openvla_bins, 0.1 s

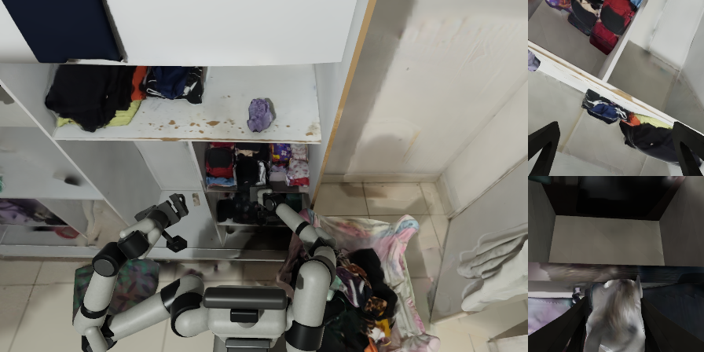R -15 61 1482, -6 -20 98, -100 5 -5, 40. L -277 83 925, 5 -36 93, -87 44 22, 89. Camera 920, 0 -53 -85

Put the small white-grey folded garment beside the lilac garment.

128 127 127 128 128 129 0 128 128 128 128 128 128 253
